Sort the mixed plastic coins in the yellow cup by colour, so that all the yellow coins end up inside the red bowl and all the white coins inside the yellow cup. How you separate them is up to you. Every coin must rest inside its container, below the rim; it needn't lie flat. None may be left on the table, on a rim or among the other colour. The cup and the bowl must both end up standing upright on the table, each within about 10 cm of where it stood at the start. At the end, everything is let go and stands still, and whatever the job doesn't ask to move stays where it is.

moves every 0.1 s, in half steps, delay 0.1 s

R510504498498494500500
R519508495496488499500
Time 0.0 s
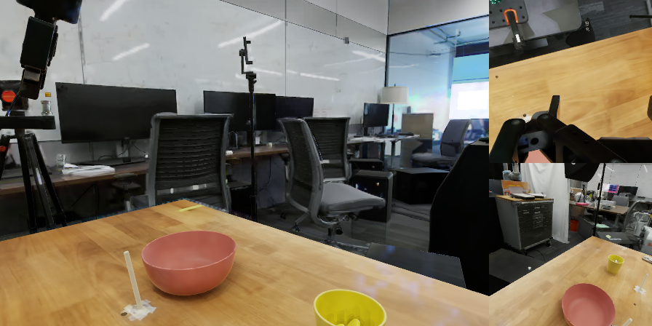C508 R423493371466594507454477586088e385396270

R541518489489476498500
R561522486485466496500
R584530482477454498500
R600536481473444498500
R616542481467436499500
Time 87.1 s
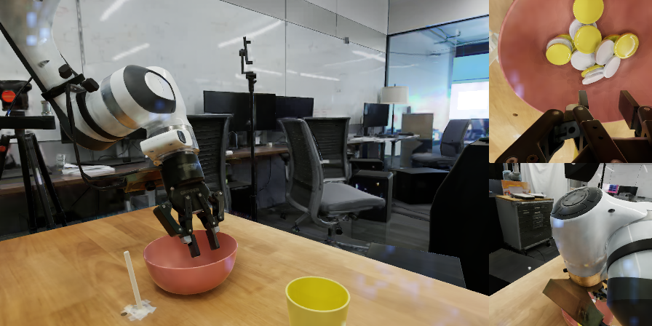C508 R485558382533588464578496563039e403422339

R509536480505510483500
R513540480504502489500
R515538479503498493500
R511532482503496495500
R508530487504494497500
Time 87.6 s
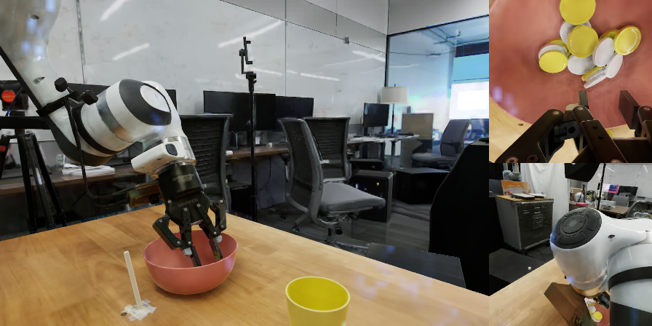C508 R486563379537585462582490557039e400426342

R506528487504494499500
R506528487502494500500
R506528487
R503524491504494501500
R501520494504494501500
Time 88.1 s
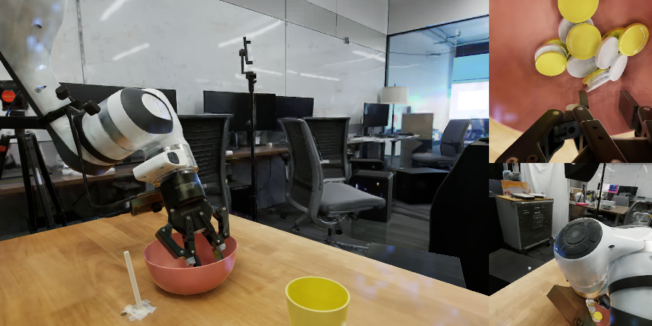C508 R488566377538584462581489557039e400428344

R497516496504494501500
R495514497504496501500
R495514497504496501500
R495514497504494501500
R495512495
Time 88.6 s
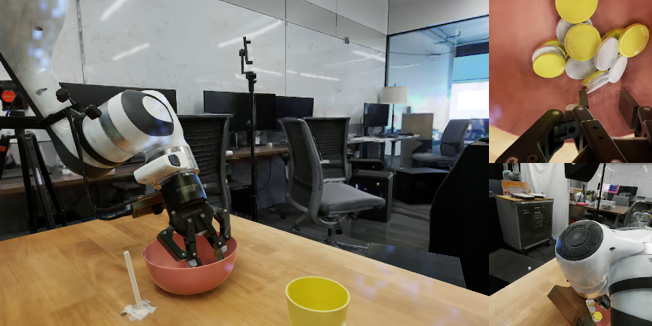C508 R488566378539585463581488558039e401428344

R495510495
R495504497
hold
R498496500
R498494500
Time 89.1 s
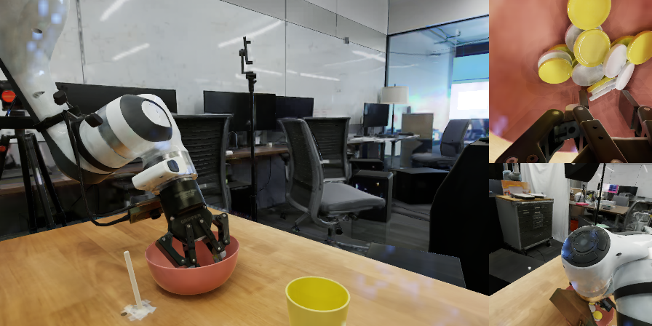C508 R488568377539585465580488559039e401428344

R498494500
R496494501
R496496501
R496498501
hold
hold
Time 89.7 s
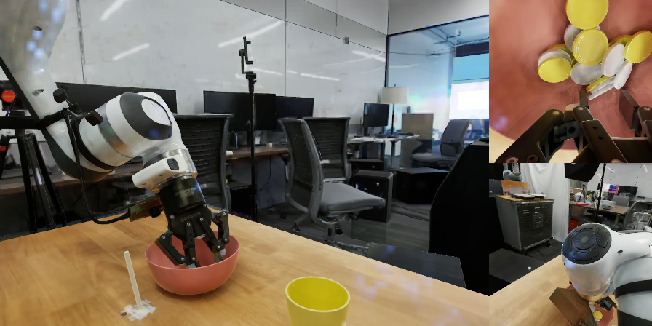C508 R488568377539585465580488559039e402428344

hold
hold
R500500498498502500461
R500500498498502500461
R500498498498502500463
R500498500498502500474
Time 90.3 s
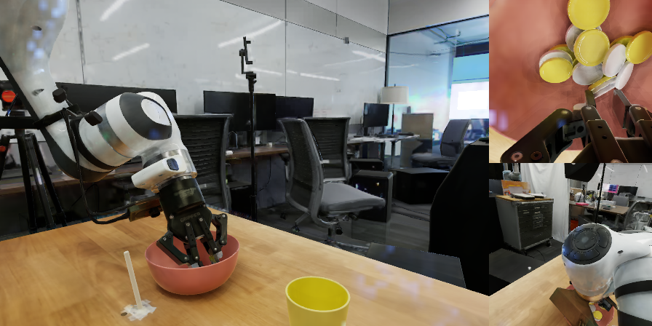C508 R488568377539585465580488559016e402427343

R491476508498502500484
R481456517498500500493
R472426525498500500494
R467400532500500500494
R480410524512500512494
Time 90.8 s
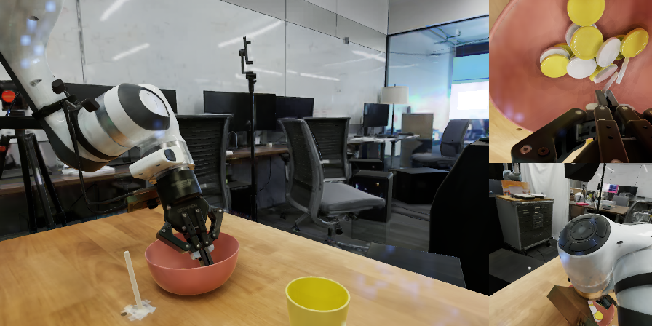C508 R485561380537586465580489558006e402423340

R494430511525502526494
R512456490535502539494
R520474476543504550494
R525482480547502549494
R524486484546500543494
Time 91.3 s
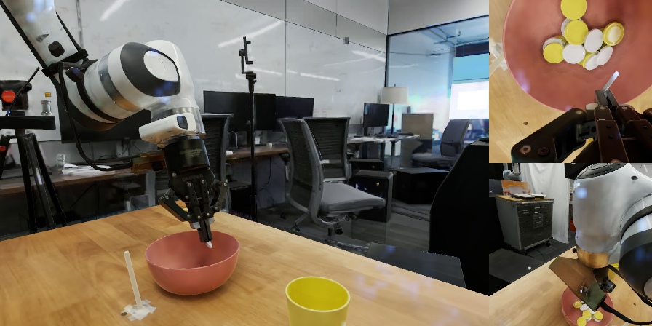C508 R486552380517597480584497554006e409414328

R515490491538500534494
R506496499531498525494
R497502505521498515494
R491508508512498508495
R489510508507498503495
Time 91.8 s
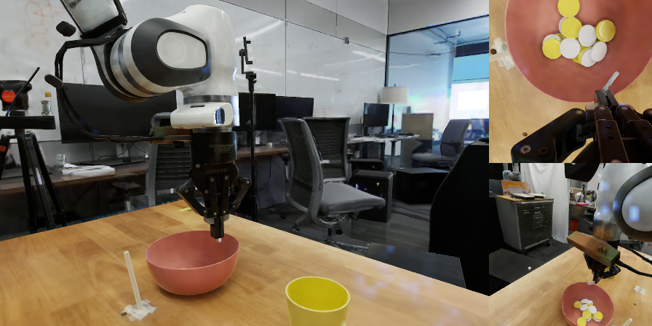C508 R490549378500600496585502553006e419410320

R491510508
R495510505
R498510502
R500510500
R502508500
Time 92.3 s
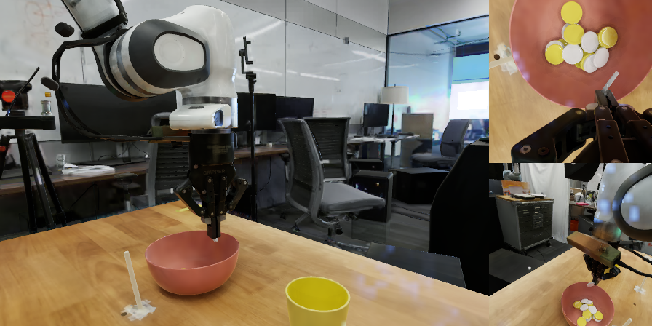C508 R488550379499600498585502553006e419410319

R502506500
R504504501
R504502501
R502502502
hold
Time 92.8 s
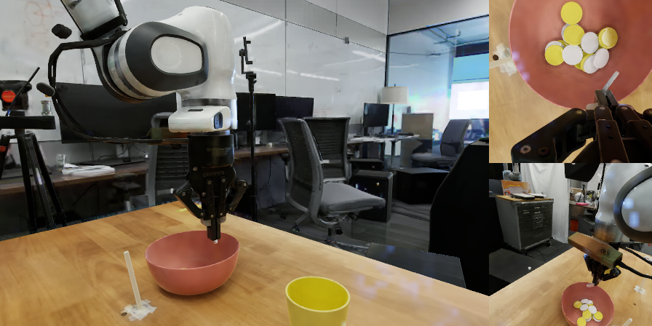C508 R488550379499600499584501553006e419410320

hold
hold
hold
hold
hold
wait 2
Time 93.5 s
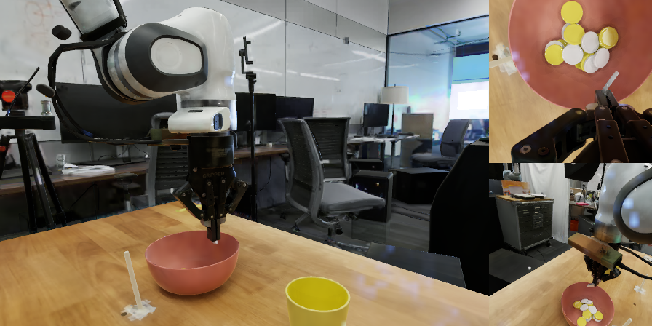C508 R488551379500600499584501554005e419410320

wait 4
R511498492500492500495
R519496483500484500495
R540492463500468500495
R556486446500456500495
R577480424500440500495
R589474412500428502495
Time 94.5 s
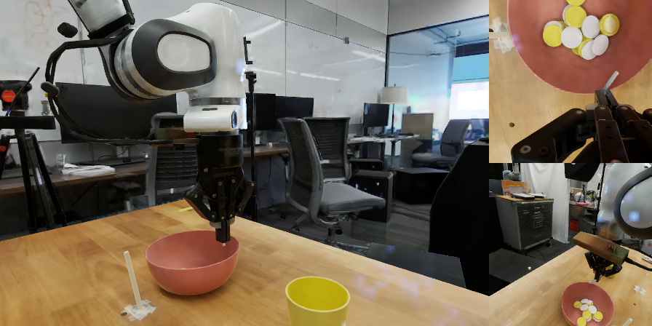C508 R496550373501600499573500568005e421410318

R593470403500420502495
R593466401498416502495
R584468405498416502495
R574470411497416505495
R569482416497436505495
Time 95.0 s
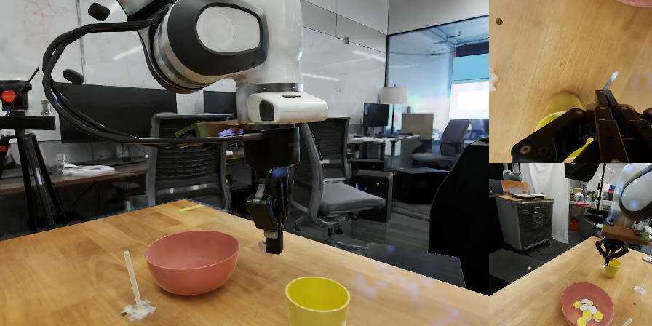C508 R516547355503600500532499595005e429411312

R567492418497456505495
R556502432497474505495
R544512446497486507495
R523512470497490507495
R506508489497494507495
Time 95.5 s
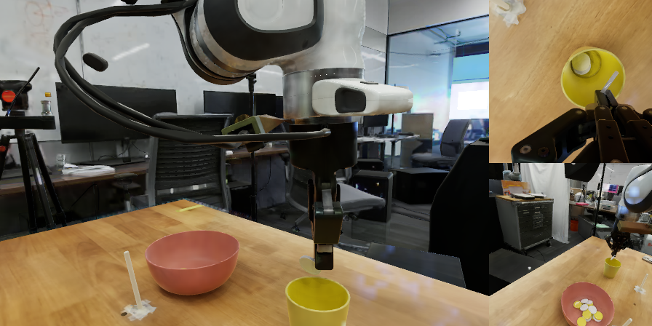C508 R528547342503600500515500599005e434412309

R496504501499496506495
R493500505499496506495
R492498501499496506495
R494496499499498506495
R495496497
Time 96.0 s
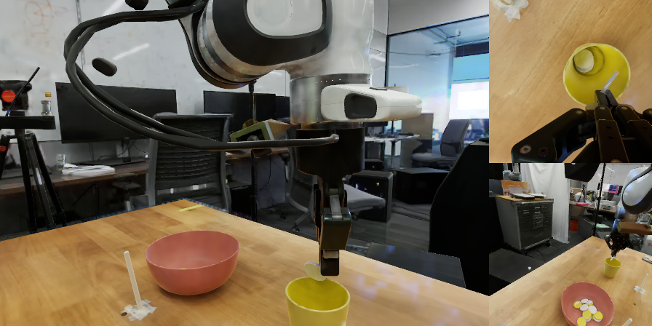C508 R528547343502600500514500599005e436413309

R497498494
R499498496
hold
hold
hold
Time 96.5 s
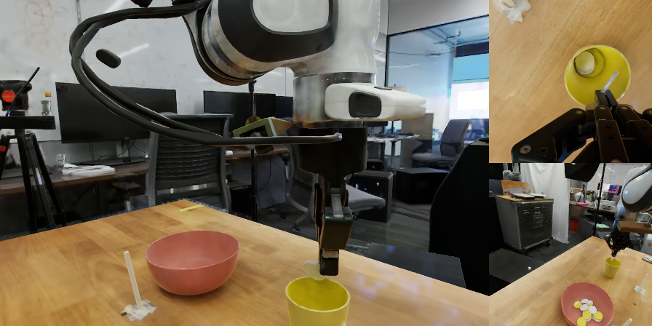C508 R527547343500600499513501599005e436413308

hold
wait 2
R500518500
R500536502
R500564500
R502586502
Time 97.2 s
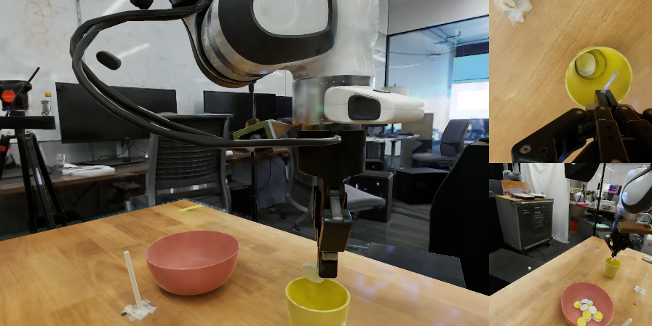C508 R526551342499600498513502599005e438415310

R507586503
R509576505
R513550508505500495495
R516526510505500495495
R516510510505500495514
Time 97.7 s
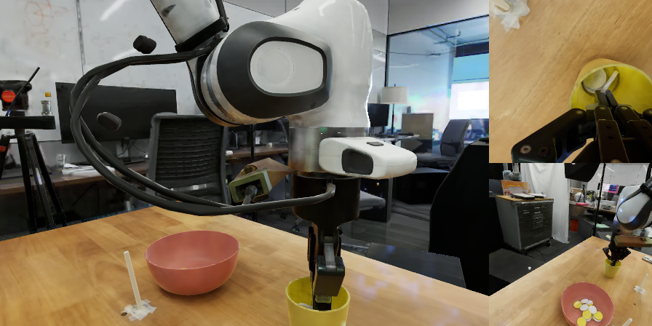C508 R525561341498600496513504599005e441419312

R514504510505502495513
R512504508505502495513
R509506507505502495500
R509506505505500495500
R505506503
